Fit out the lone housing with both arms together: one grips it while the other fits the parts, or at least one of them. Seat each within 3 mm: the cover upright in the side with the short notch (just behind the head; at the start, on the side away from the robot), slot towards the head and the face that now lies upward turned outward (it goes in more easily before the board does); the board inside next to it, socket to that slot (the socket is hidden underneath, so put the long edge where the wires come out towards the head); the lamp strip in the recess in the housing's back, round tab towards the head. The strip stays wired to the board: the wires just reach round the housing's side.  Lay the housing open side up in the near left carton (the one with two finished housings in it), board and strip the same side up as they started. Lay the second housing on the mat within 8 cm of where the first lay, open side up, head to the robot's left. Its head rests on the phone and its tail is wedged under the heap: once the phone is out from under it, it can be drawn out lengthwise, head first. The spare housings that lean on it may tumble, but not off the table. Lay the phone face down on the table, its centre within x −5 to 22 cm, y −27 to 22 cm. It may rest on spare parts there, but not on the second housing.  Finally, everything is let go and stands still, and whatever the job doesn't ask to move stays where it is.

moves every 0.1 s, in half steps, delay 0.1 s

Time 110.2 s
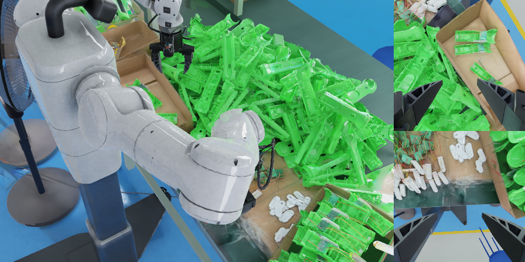C545 R522740420500600501548501412089e509633355 L482739552501600496401502515083e419625559

L544540379511554505500e628484445
L530544373507552504500e620490436
L515546373505550503500e609498431
L502546376504548505500e598504429
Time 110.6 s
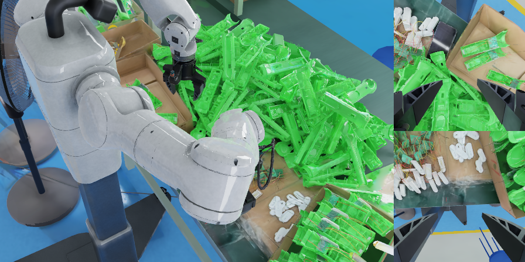C545 R522740420500600501548501412089e509633355 L491746529499600503413498549083e443621549

L491544382501546506500e585508428
L484540393500540504500e571510431
L478534406498534503500e557510439
L478528422498528503500e543510449
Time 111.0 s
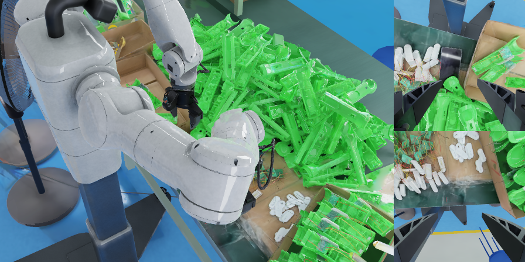C545 R522740420500600501548501412089e509633355 L490754507498600504430496572083e458622536

L481522443499520502500e532510461
L488514467499512502500e518506476
L492506486e508502491
L499502494
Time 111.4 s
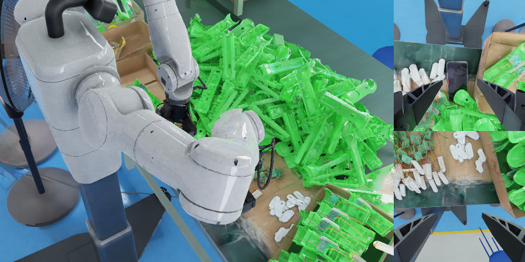C545 R522740420500600501548501412089e509633355 L486758497497600504440495580083e464624529

hold
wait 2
L502512497
L504524498
L503530502
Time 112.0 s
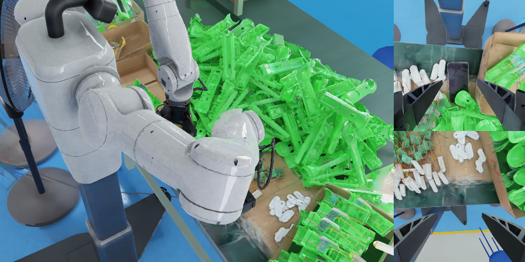C545 R522740420500600501548501412089e509633355 L487759497497600503440496580083e465625528

L501522503
L501522503
L503528502
L503532502
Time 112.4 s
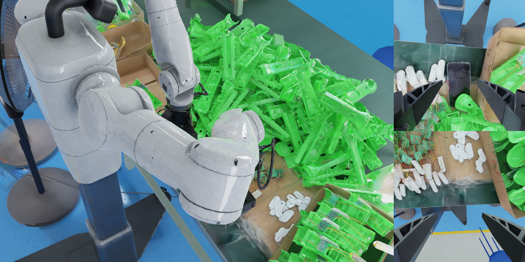C545 R522740420500600501548501412089e509633355 L487764497497600503440496580083e467629528

L502522501
L501520503
L502522504
L501524503501498498500
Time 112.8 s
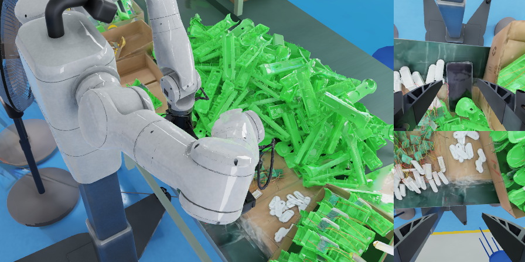C545 R522740420500600501548501412089e509633355 L488769497497600503440496580083e468633527

L502520501
L499518502
L501516503
L499516502
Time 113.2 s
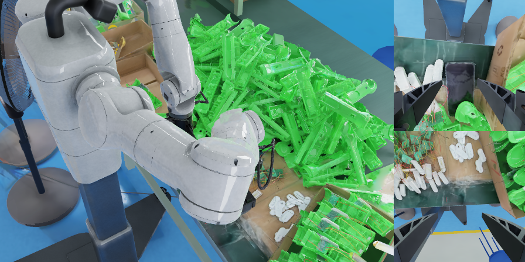C545 R522740420500600501548501412089e509633355 L488772497498600503439496579083e469636527

L501516503
L501514503
L501512503
L500512500
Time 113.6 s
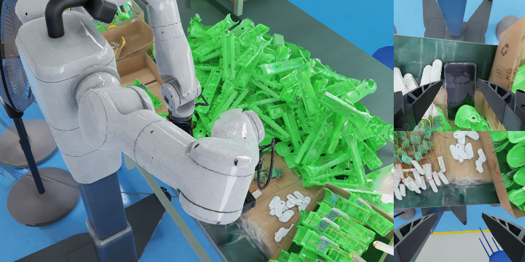C545 R522740420500600501548501412089e509633355 L488775497498600504439496579083e469638526

L499510502
L499508502
L501508503
L501508503
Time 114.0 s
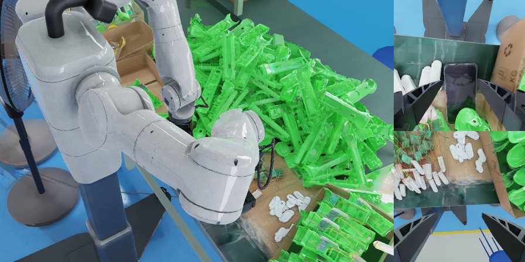C545 R522740420500600501548501412089e509633355 L488776497498600503439496579083e470640526

L501510503
L501510503
L499510502
L499508502
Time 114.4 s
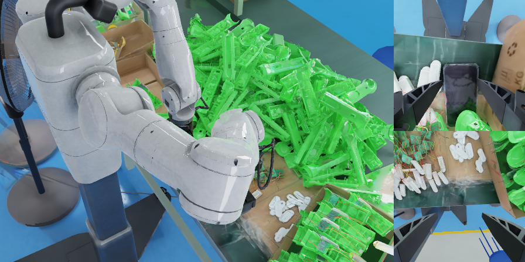C545 R522740420500600501548501412089e509633355 L488778497498600503439496579083e470641526

L499508502
L501508503
L501510503
L501506503
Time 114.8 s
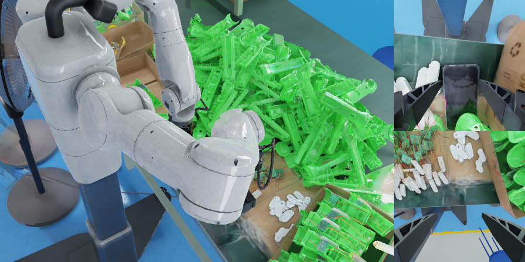C545 R522740420500600501548501412089e509633355 L488779497498600503439496579083e470642526

L499504502
hold
hold
hold
L501500503500500500460
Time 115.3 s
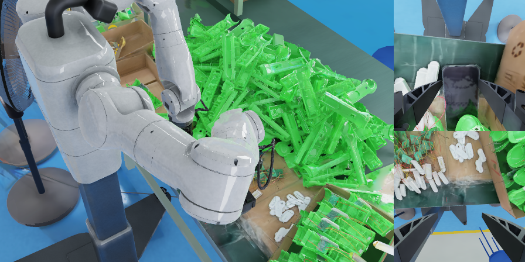C545 R522740420500600501548501412089e509633355 L488780497498600503439496579083e470643525

L501500503500500500460
L502500501498500499460
L502500501500500500460
L502500501500500500460
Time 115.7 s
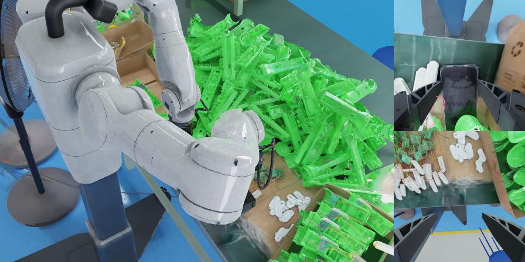C545 R522740420500600501548501412089e509633355 L488780497498600503439496579074e470643526

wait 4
L493500493
L483498485
L475498480
L469498474
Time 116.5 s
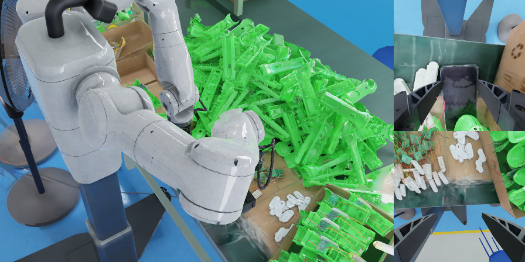C545 R522740420500600501548501412089e509633355 L487780496498600504439496579074e471643525

L473498476
L473498476
L473498476
L473496476
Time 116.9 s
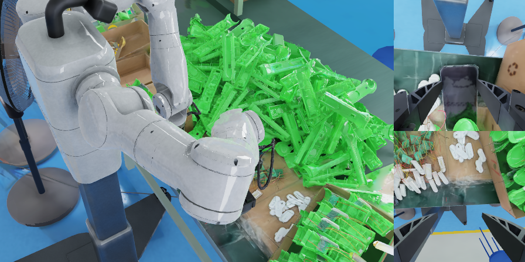C545 R522740420500600501548501412089e509633355 L482780493498600504439496579074e471643525

L473496476
L473496476
L474496474
L474494477
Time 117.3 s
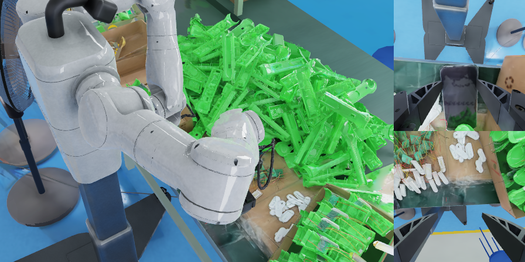C545 R522740420500600501548501412089e509633355 L478779489498600504439496579074e471643524

L481468474
L485442472
L503414480
L515402495
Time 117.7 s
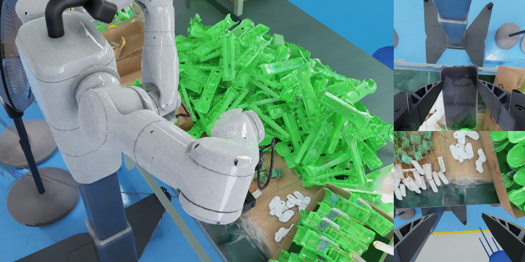C545 R522740420500600501548501412089e509633355 L474772484497600503440496580074e471638524

L531396507
L534396514
L536394518
L536394518
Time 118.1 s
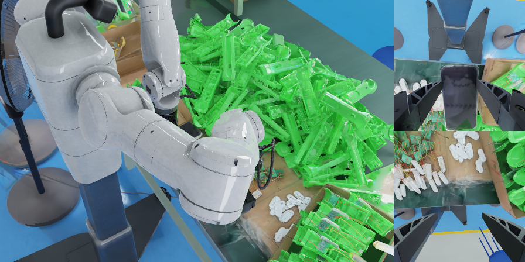C545 R522740420500600501548501412089e509633355 L478752485496600503440495580074e465623527

L524434510
L514476504
L497498501
L496498500
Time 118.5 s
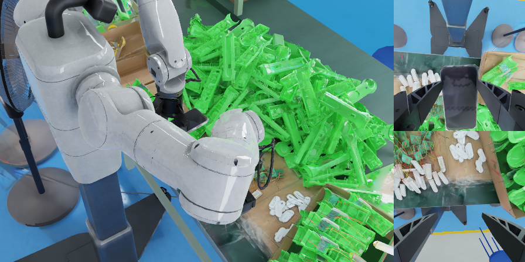C545 R522740420500600501548501412089e509633355 L482742486498600504439496579074e459614528

L497498498
hold
hold
hold
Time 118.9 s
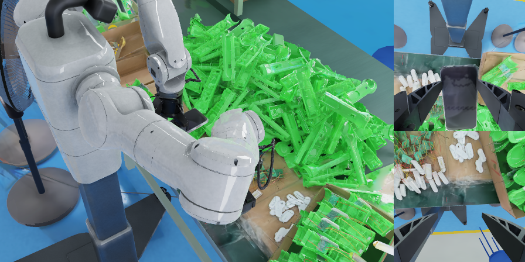C545 R522740420500600501548501412089e509633355 L482742486498600504439496579074e459615529

L496500491493498503490e497506508
L486504465480492509490e495522527
L477508431463482517490e491548549
L471504402446474526490e483576569
L475490385430466529490e470598583
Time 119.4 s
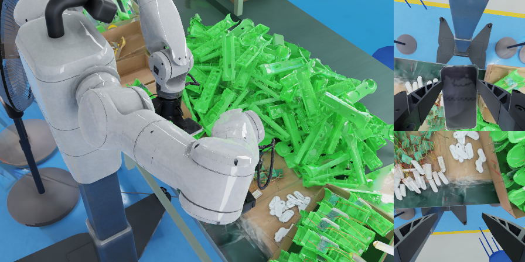C545 R522740420500600501548501412089e509633355 L478742477489598485434504575074e457621535

L486472386418456534490e452616588
L506456403412448535490e433628585
L530448434412440532490e415632577
L548448476414434529490e394628564
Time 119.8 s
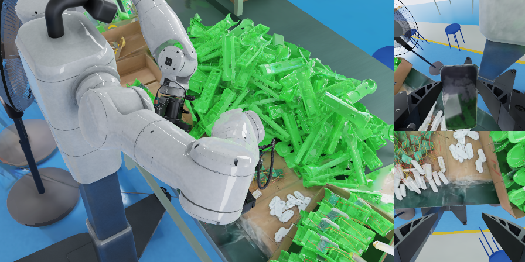C545 R522740420500600501548501412089e509633355 L477734455483569429412522542074e447642551

L561458524420428526490e381616548
L561478569431424523490e373598534
L549500603442426521490e374576521
L533516622454432516490e386554509
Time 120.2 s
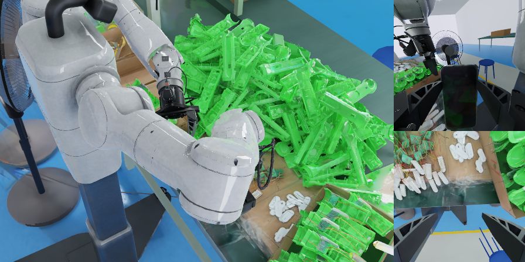C545 R522740420500600501548501412089e509633355 L489725461519521404402515484074e425662561

L516528618468442513490e402536503
L503528598480456509490e426522498
L497520562490474505490e454512498
L497508524496490502490e482504498
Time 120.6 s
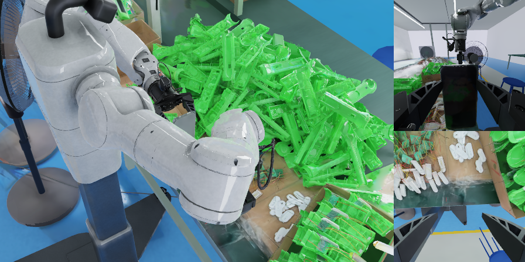C545 R522740420500600501548501412089e509633355 L492729482551505414414501449074e408669562

hold
hold
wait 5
R500502504e502504501
R498506522507498500500e503512499
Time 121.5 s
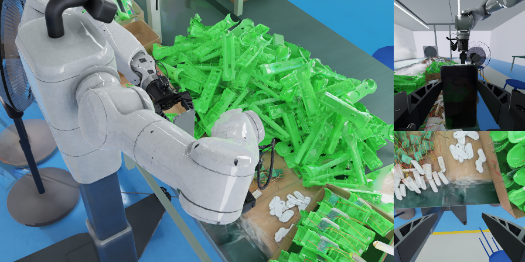C545 R522740420500600501548501412089e510634355 L492729484553504415415500447074e405670561

R497510547519494500500e504522498
R494510570527490498500e503530495
R492510585534488498500e501540494
R487504596542486498500e496546488
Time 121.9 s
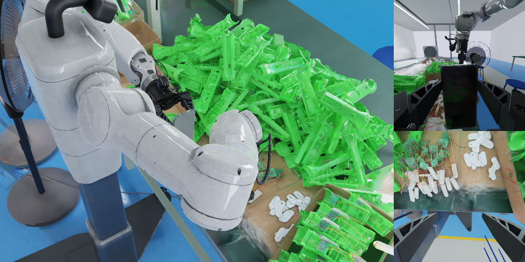C545 R522742431501599516553513416089e510638354 L492729484553504415415500447074e405670561

R486496598546486498500e489550484
R487486596547486496500e481550481
R490478584548486495500e474550477
R494470567547486492500e463544472
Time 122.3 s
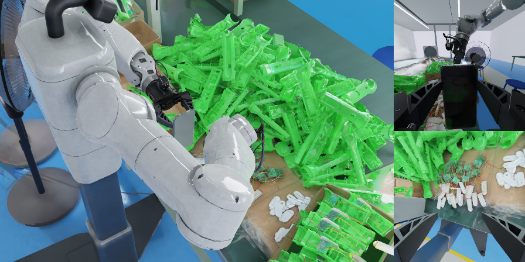C545 R519740451500588547563537432089e508648351 L492729484553504415415500447074e405670561

R497466547542486489500e457536471
R499466525536486487500e452526470
R497470505530484486500e448516470
R496476483522482483500e446504469
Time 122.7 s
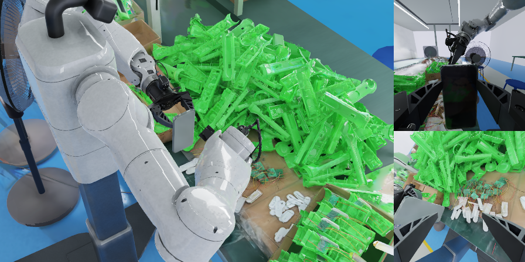C545 R518733460499571571574548453089e499654345 L492729484553504415415500447074e405670561

R494484468515482483500e447494472
R491492457510482485500e449488476
R488498450504480486500e454482479
R488504448498482487500e461478483
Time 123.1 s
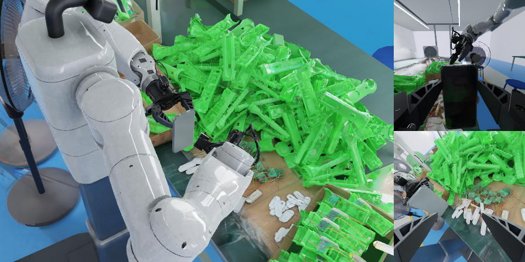C545 R515730454496563578585543470089e489653340 L492729484553504415415500447074e405670561

R489506453495486490500e468478487
R490504463494490494500e476482492
R493502477498492496500e486490496
R496502491e494496499
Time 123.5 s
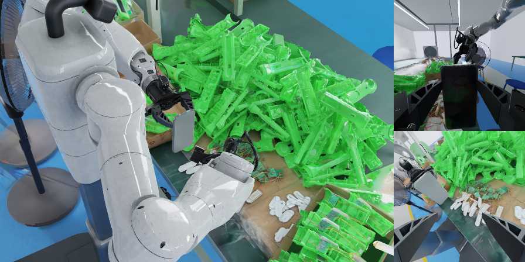C545 R513731446492565575590536478089e484650338 L492729484553504415415500447074e405670561

hold
hold
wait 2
R503502499e503498502
R511504502504496498500e516496505
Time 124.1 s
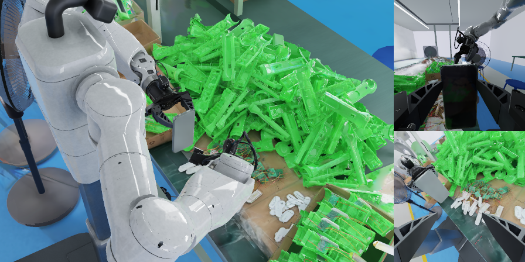C545 R513731445492565575591536479089e484650338 L492729484553504415415500447074e405670561

R518504509508490495500e533494511
R524508515510484495500e549494519
R524508522516480493500e563498527
R522510533521474492500e570506534
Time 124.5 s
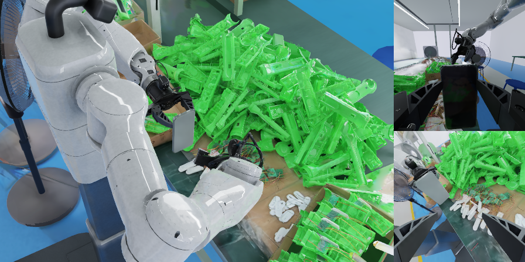C545 R516731448488560579593534489089e491649341 L492729484553504415415500447074e405670561

R512510541526468493500e575520542
R505510548530466493500e575532549
R493512552535466493500e569546552
R480516551538466495500e559560556
